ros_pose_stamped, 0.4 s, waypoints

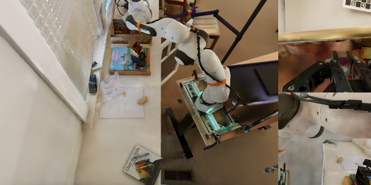R 387 -677 46, 2 -27 -96, -93 34 -11, 20. Camera 657 392 1080, -13 -44 -89, -96 29 0
pose: {position: {x: 0.3872, y: -0.6766, z: 0.0459}, orientation: {x: 0.564, y: -0.814, z: 0.118, w: 0.070}}
gripper: {position: 0.0196}

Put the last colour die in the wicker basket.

pose: {position: {x: 0.3909, y: -0.6763, z: 0.0406}, orientation: {x: 0.562, y: -0.815, z: 0.127, w: 0.061}}
gripper: {position: 0.0000}
